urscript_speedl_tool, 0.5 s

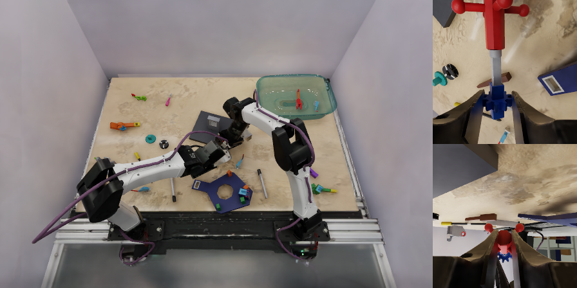R 6 893 457, -39 88 -26, 58 2 -81, 18. L -86 863 388, 2 86 51, 43 45 -78, 35. Camera 954, 0 87 48, 100 0 0

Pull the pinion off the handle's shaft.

speedl(in_tool([0.000, -0.001, 0.000, 0.00, 0.00, 0.00]), a=5) # right
rq_move(255) # right
speedl(in_tool([-0.030, 0.000, -0.018, 0.00, 0.00, 0.00]), a=5) # left
rq_move(255) # left
